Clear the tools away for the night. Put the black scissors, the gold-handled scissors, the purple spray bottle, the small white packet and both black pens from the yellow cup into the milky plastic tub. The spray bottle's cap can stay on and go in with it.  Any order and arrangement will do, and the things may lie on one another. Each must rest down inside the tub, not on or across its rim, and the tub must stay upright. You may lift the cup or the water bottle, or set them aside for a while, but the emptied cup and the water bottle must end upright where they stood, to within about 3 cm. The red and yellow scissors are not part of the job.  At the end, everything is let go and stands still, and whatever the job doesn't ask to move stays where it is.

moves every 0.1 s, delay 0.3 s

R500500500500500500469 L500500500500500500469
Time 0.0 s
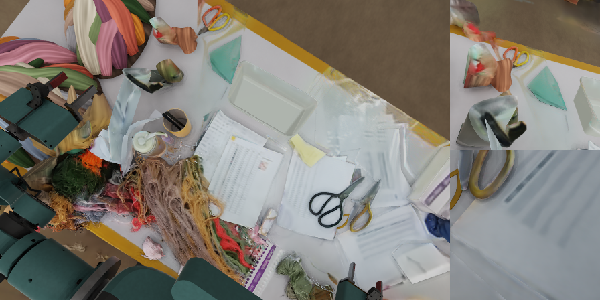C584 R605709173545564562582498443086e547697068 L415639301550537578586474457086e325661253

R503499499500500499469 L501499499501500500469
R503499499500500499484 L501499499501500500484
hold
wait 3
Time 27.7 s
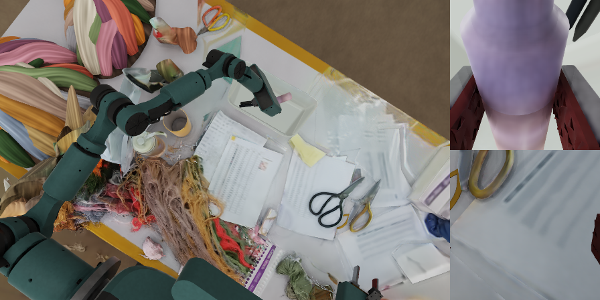C584 R606709173545564562582498443056e547697068 L540725313550587496466523591025e445635278

hold
hold
hold
hold
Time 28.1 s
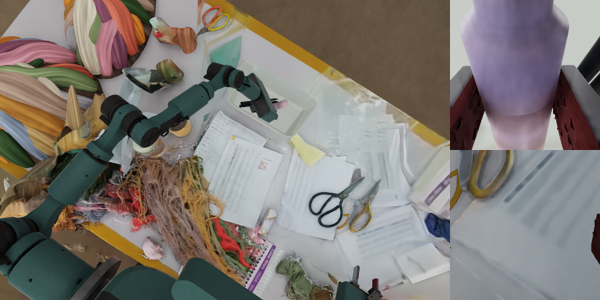C584 R606709173545564562582498443056e547697068 L540733311549587496467523591025e448643275

L500500501501500499514
L500500500501500499514
L500499500500500500508
hold
hold
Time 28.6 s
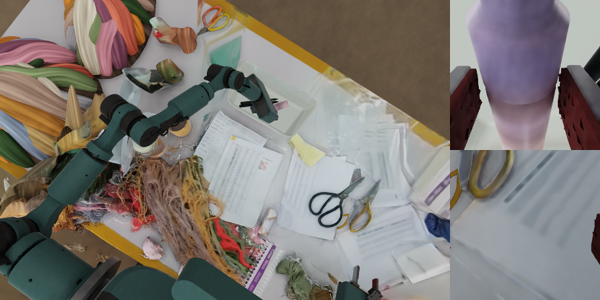C584 R606709173545564562582498443056e547697068 L541733310550586496468523592038e448642275

hold
hold
hold
hold
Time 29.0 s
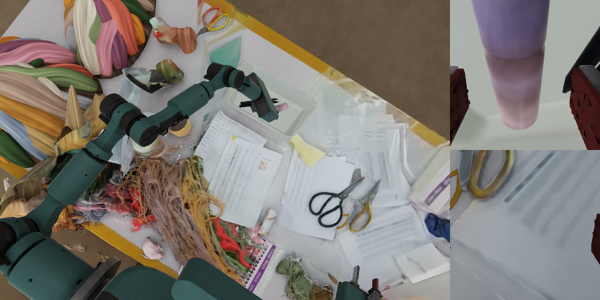C584 R606709173545564562582498443056e547697068 L541732311550586496468523592038e448641276

hold
L500491502e499493502
L500467505499499501500e496473508
L501439506e492451513
L502422504e486438513
L501425498502501499500e484442509
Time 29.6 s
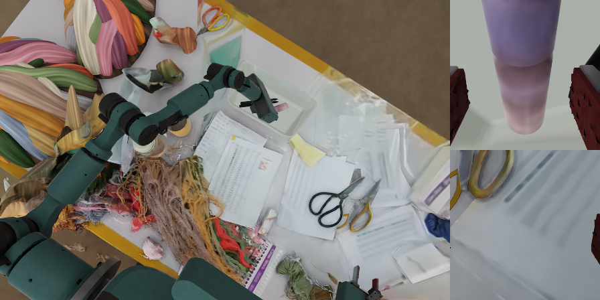C584 R606709173545564562582498443056e547697068 L540727311549587495467524591038e446635277

L500449496e487461505
L500478499e495484501
L500496501
hold
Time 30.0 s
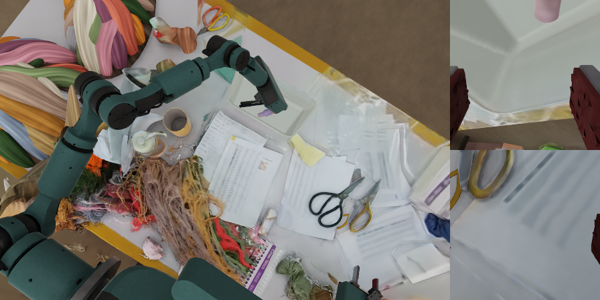C584 R606709173545564562582498443056e547697068 L541697311550586497468523592038e443617281

hold
hold
hold
R495496502501499499500e500497495
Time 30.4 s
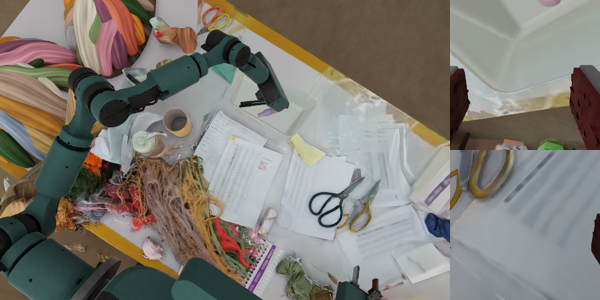C584 R606709173545564562582498443056e548696066 L541697311550586497467522592038e442614281

R479484508506495496500e500486480
R456471514511489495500e500471462
R434463515515484498500e502461456
R420460513516482503500e503456457
R425464507513483506500e505462467
R451476502508489506500e504475480
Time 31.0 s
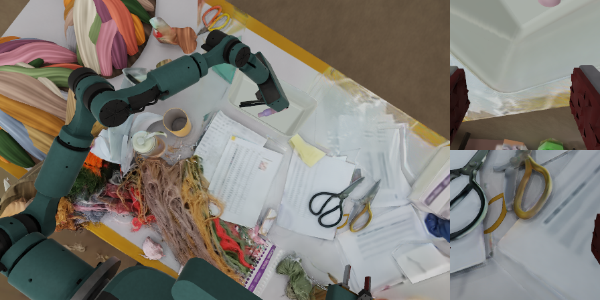C584 R583695179534548581591504459056e548685054 L541697311550586497467522592038e442614281

R482492500503496502500e501490493
R497499500
hold
hold
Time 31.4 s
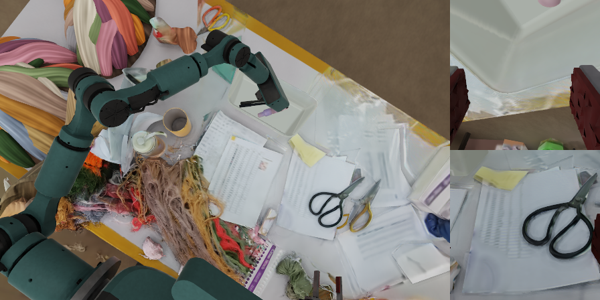C584 R567686181520540589595514472056e549675045 L541697311550587497467522592038e442614281

hold
R501501499499499500500e504499499
R503504494498498500500e513490493
R507506489498495500500e524476484
R510506486497492500500e534464480
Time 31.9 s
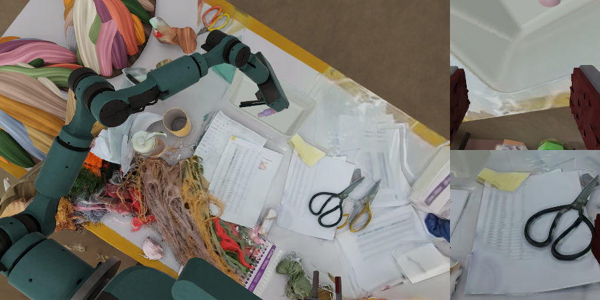C584 R567686180520541589595513473056e551673043 L541697311550587497467522592038e442614281

R511503484496491500500e544455481
R509497485496488501500e552446485
R506490489497486502500e557439492
R501483496498484503500e560436503
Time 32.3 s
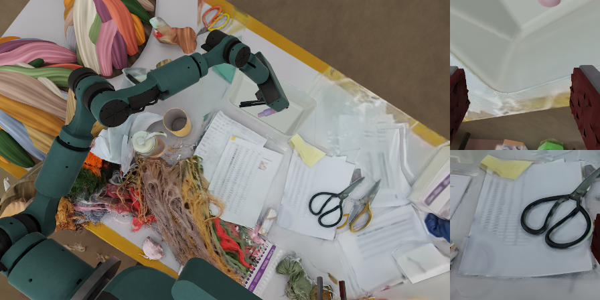C584 R571688174509545589598513484056e568656037 L541697311550587497467522592038e442614281

R493477502499482505500e561437514
R484470508501481507500e558440524
R476467512501481508500e554447533
R470467513501481510500e548456538
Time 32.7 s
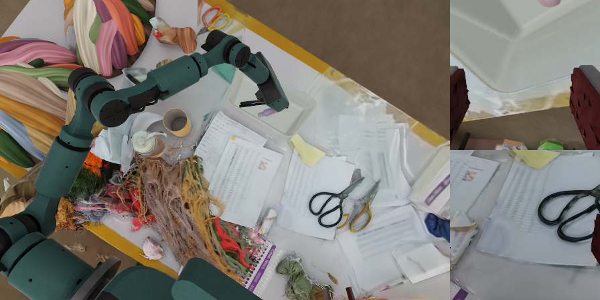C584 R570679173483546587598519509056e592631040 L541697311550587497467522592038e442614281

R467468512502482510500e540466539
R469472510502484508500e531474536
R475478508500489509500e523482529
R485488504500494505500e513491517
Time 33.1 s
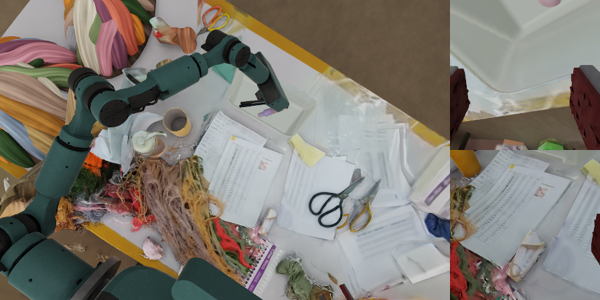C584 R559666178457540581590530532056e609615051 L541697311550587497467522592038e442614281

R494495501e504497506
hold
hold
hold
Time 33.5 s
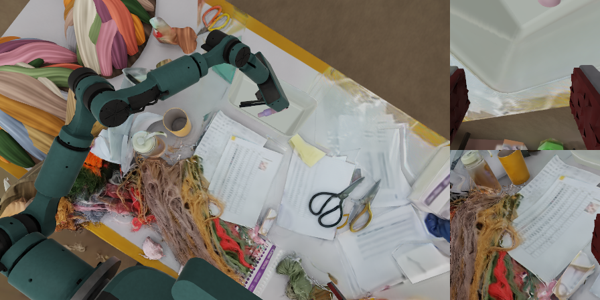C584 R552660180446535576583538541056e616609060 L541697311550587497467522592038e442614281

hold
R501504501498500500500e502499503
R505514502494501500500e506497510
R511526503490502498500e511493518
R517537505485504498500e516490527
R523546506480506497500e519489537
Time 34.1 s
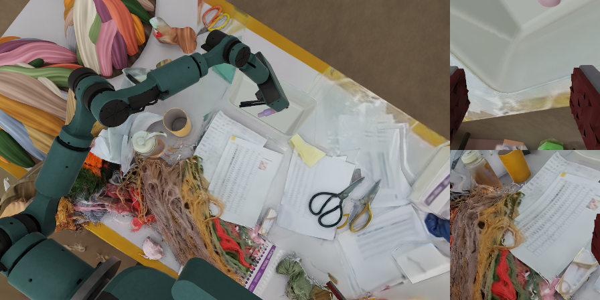C584 R553662180446538575583540539056e619608064 L541697311550587497467522592038e442614281

R529551508478508495500e520488546
R534551512478509493500e519486554
R537549515479510491500e517486562
R539546519479512490500e513488567
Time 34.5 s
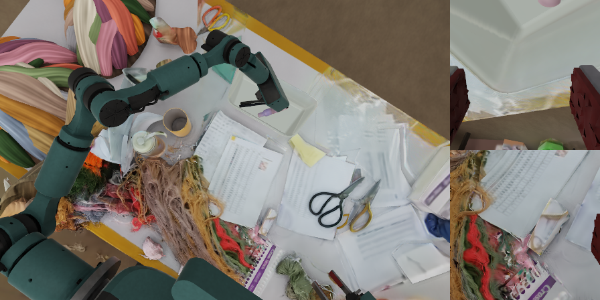C584 R565685184457565563589544515056e626603082 L541697311550587497467522592038e442614281

R538539524481514490500e508491570
R535532528484516489500e501493571
R529525533487516489500e495496572
R521518536490516489500e489498571
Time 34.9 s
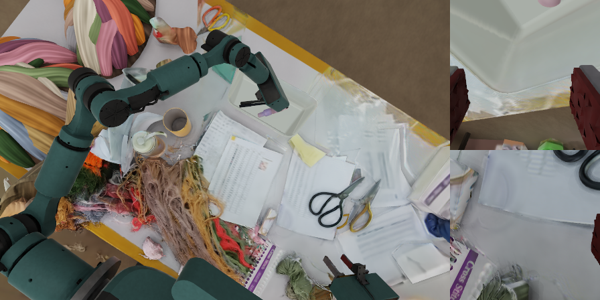C584 R581702191477585548594533488056e631599106 L541697311550587497467522592038e442614281

R512513537493516489500e484501568
R503508537495515491500e480503563
R496504534496514492500e477503555
R491501530498513493500e476504548
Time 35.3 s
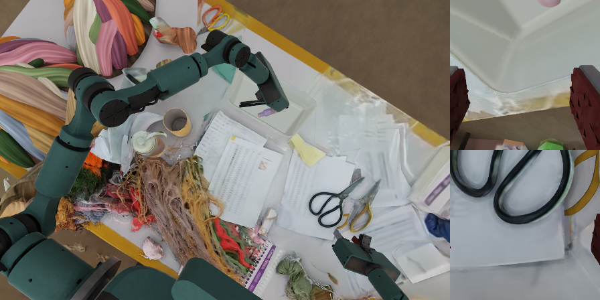C584 R592711206503593536590513459056e627598135 L541697311550587497467522592038e442614281

R487500525499511495500e477504539
R487499519499508496500e480503530
R489499513500506497500e485503521
R493500507500504499500e491502511
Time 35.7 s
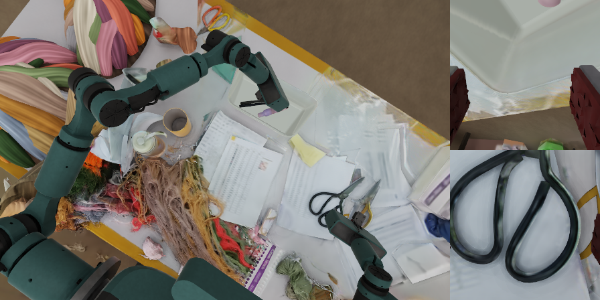C584 R589712219520594530580502441056e618599156 L541697311550587497467522592038e442614281

R497500503e497500504
hold
hold
hold
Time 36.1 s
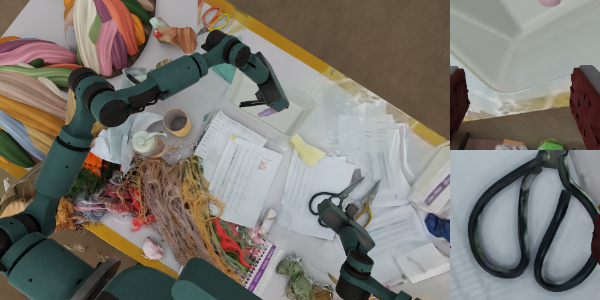C584 R586712223524593528577500436056e614601164 L541697311550587497467522592038e442614281

hold
R503521503e501515506
R506561505499500501500e500544516
R504568501e499549516
R500535497e499525507
R499507499
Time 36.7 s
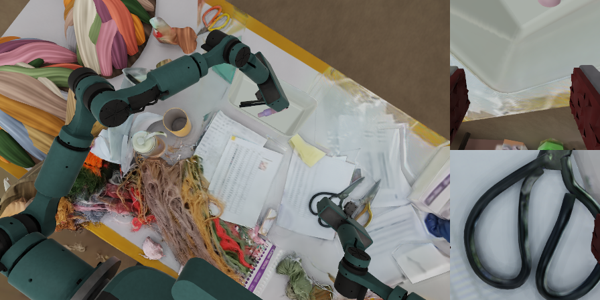C584 R588724224524593527576500435056e613606166 L541697311550587497467522592038e442614281

hold
hold
hold
R500502500500500500465 L500500500500500500520
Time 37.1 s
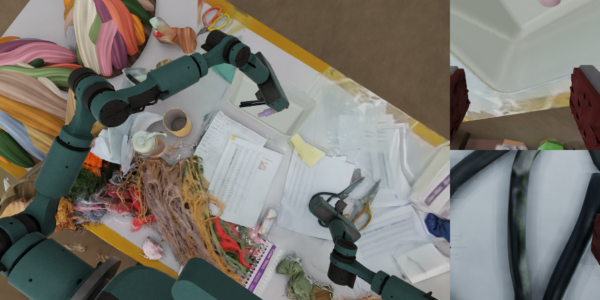C584 R588733223523594526576500435056e613616169 L541697311550587497467522592038e442614281

R500504500500500500465 L500500500500500500520
R500504501500500500480 L500500500500500500507
R500504501500500500495
R499504500
R499503500
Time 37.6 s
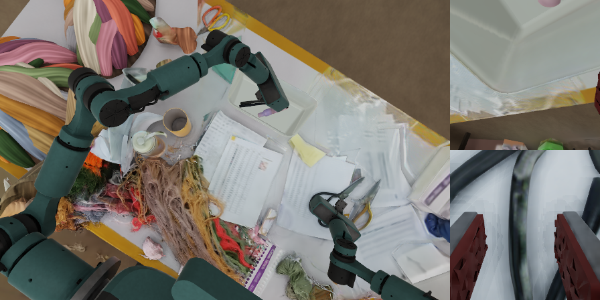C584 R588734223523594527576500435024e613616169 L541697311550587497467522592058e442614281

R500503500
R500503500
R499503500
R499503500
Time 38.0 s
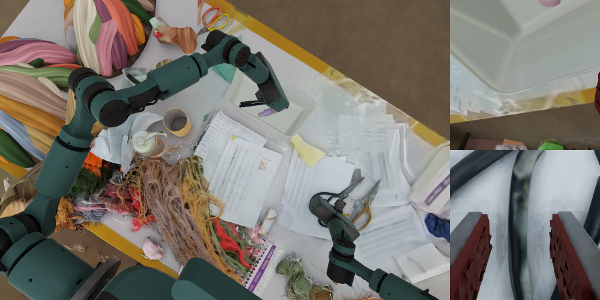C584 R588735223523594527576500435022e613618169 L541697311550587497467522592058e442614281

R500503500
R500503500
R500503500
R499502500
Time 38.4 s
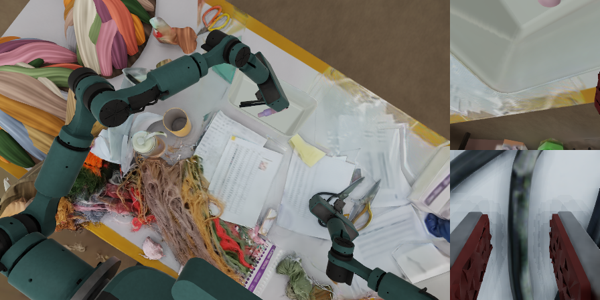C584 R588736223523594527576500435022e613619170 L541697311550587497467522592058e442614281

R499502500
R500503500
R500502500
hold
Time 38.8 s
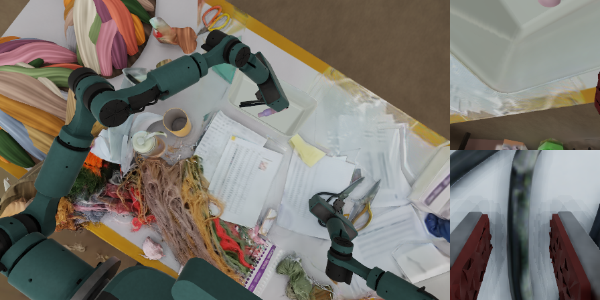C584 R588737223523594527576500435022e613619170 L541697311550587497467522592058e442614281

hold
hold
hold
R500501500
R500502500
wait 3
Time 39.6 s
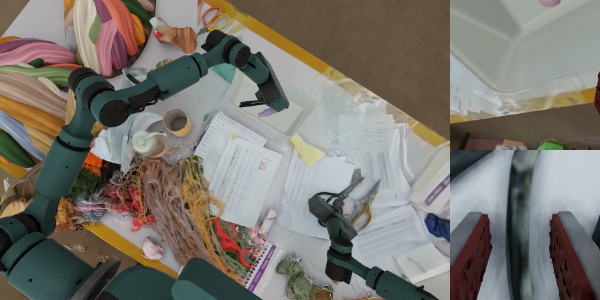C584 R588738223523594527576500435022e613620170 L541697311550587497467522592058e442614281

hold
R500500500500500500478
R500500500500500500478
R500501500500500500492
R500500500500500500492
R500500500500500500492
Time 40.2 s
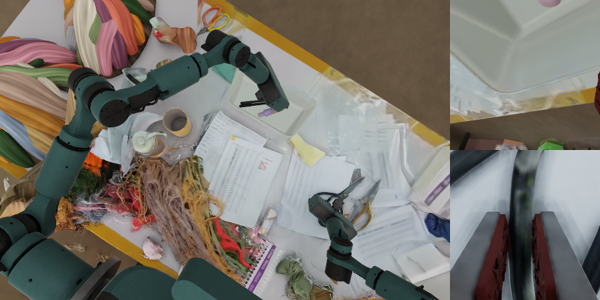C584 R588738224523593527576500435009e613620170 L541697311550587497467522592058e442614281

R500494500
R500488500
R500489500
R500489500
R500487500
R501488501
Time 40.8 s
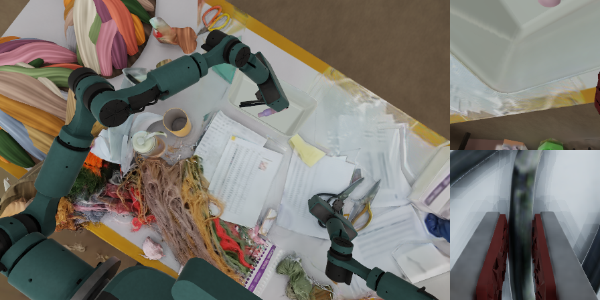C584 R587736223523594527577500436009e613618170 L541697311550587497467522592058e442614281

R501494501
hold
hold
hold
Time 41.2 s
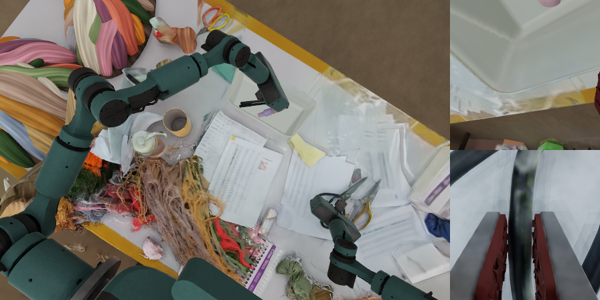C584 R587732224523594527577500436009e613615169 L541697311550587497467522592058e442614281

R488495510501493500492e496497504
R456482532505476500492e484489513
R417466549509457500492e469479523
R391457548511445497492e458472526
R386457533511443494492e454472524
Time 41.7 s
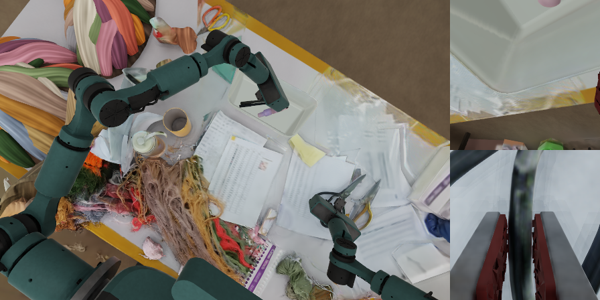C584 R580728230518593533586501449009e608612172 L541697311550587497467522592058e442614281

R400466515510451494492e459477518
R438480503506470496492e473485510
R477493499502489498492e489494503
R497498501
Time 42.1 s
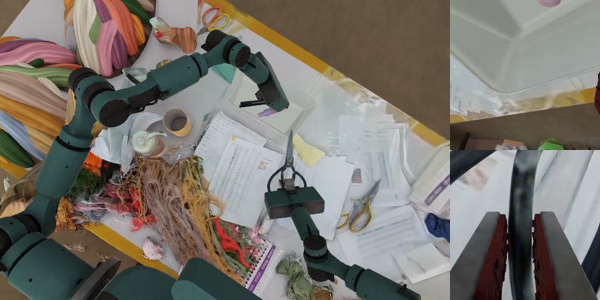C584 R530710245486585550595497532009e594602181 L541697311550587497467522592058e442614281

hold
hold
hold
hold
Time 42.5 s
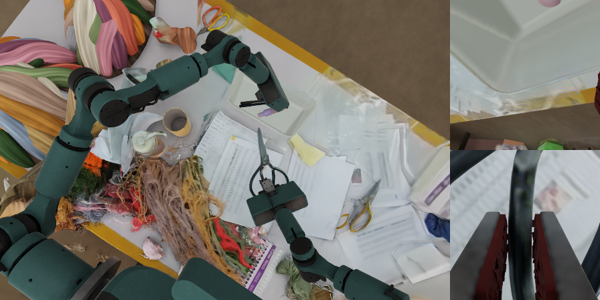C584 R528709244484585550593495537009e589600182 L541697311550587497467522592058e442614281

L500500497501502500500e499499500
L500499489503508501500e501496498
L500497479506516503500e504493495
L500496470509523504500e506491493
L499495463511529505500e507488490
L497495459512533506500e509487488
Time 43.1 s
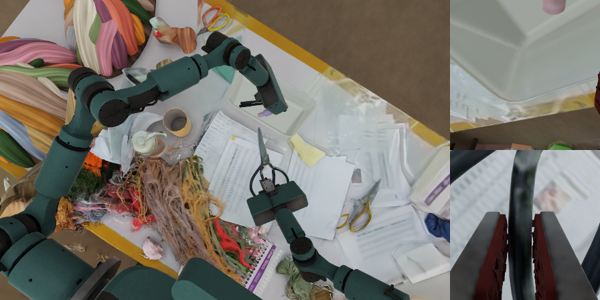C584 R528709244484585550593495537009e589600182 L540697307547588495479517596058e442613280

L494494458514537507500e509485487
L490494458514539507500e508484486
L488495460514540507500e508484485
L486495464514539507500e508485485
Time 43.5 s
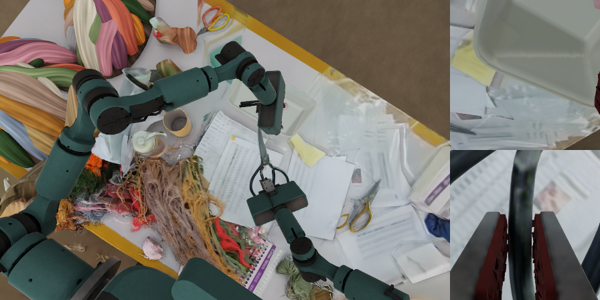C584 R528709244484585550593495537009e589600182 L538695287533594490536497593058e446606275

L485495469513537507500e507486485
L485495474512535508500e507488485
L486496479510531507500e506490486
L488497484508525506500e504491489
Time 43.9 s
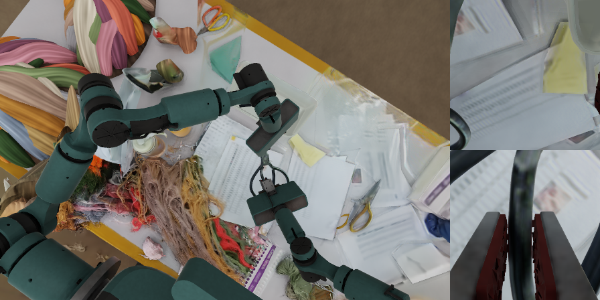C584 R528709244484585550593495537009e589600182 L533693273520598494579488560058e449601269

L491497489506518505500e503494492
L495498494504511502500e502496495
L499499498501504501500e500498499
hold
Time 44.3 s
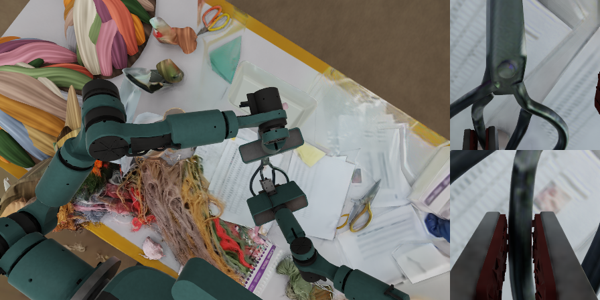C584 R528709244484585550593495537009e589600182 L527692265509600502597491522058e451597265

hold
hold
hold
hold
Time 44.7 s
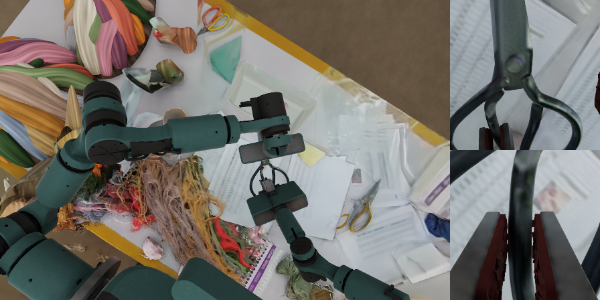C584 R528709244484585550593495537009e589600182 L527691265509600502598491520058e452598264

hold
L501518500e503508501
L502549497e510525501
L500555494e511528501
L499528496e505514501
L500505499
hold
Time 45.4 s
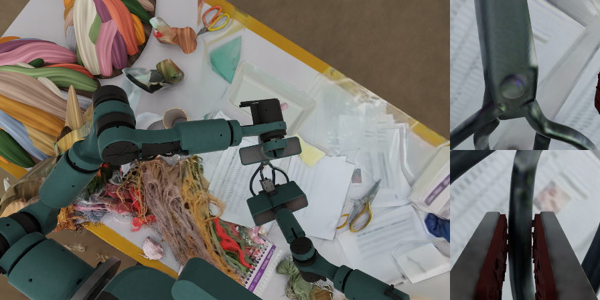C584 R528709244484585550593495537009e589600182 L527708263508600502598492519058e454603264

hold
hold
L500500500500499499460
L500500500500499499460
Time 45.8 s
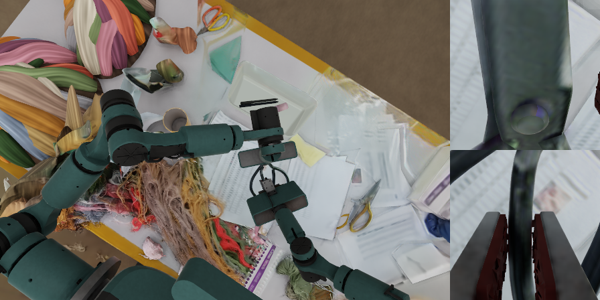C584 R528709244484585550593495537009e589600182 L527709263507600502598492519058e455606264

L500500500500500500460
L500500500500500500471
L500500500500500500471
L500500500500500500471
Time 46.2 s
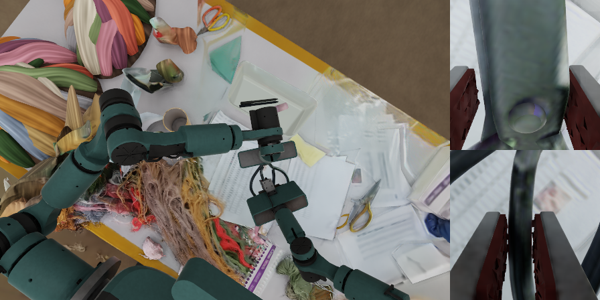C584 R528709245484585550593495537009e589600182 L528709263508600502598491520031e455605264

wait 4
R500500500500500500514
R500500499500500500514
R500500499500500500507
R500500500
hold
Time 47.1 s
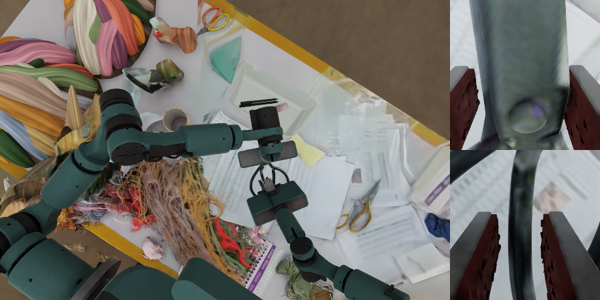C584 R528709245484585550593495537022e589600182 L528709263508600502598492520031e455605264

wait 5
R503490495e503490494
R508466481e508467480
R510449471e510451468
R507459476e506460472
R503483490e502483487
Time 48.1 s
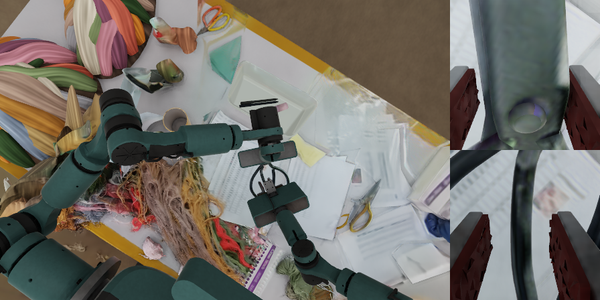C584 R529702241484585550592495538022e590594179 L528709263508600502598492520031e455605264

R501497498
hold
hold
hold
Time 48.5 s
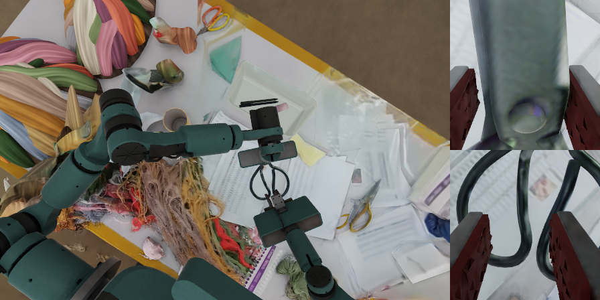C584 R531691235484584551593495537022e593583172 L528709263508600502598492520031e455605264

hold
R519504503499507501500e507502497
R572517509496526503500e525508487
R631533504494547504500e543516475
R666545481493559504500e552521464
R598528480496534503500e530513477
